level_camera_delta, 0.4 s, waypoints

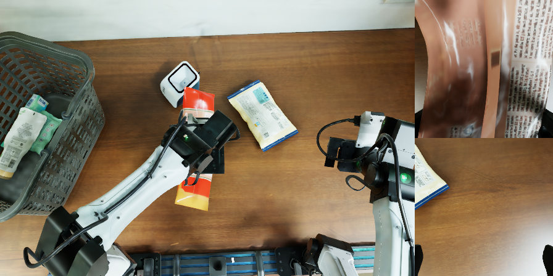R 344 705 246, 10 83 55, 99 -4 -12, 97. L -23 762 234, 2 97 24, 100 -2 0, 83. Camera 919, 0 93 36, 100 0 0

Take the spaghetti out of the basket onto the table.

R500500500500500500500 L548589504495492495460
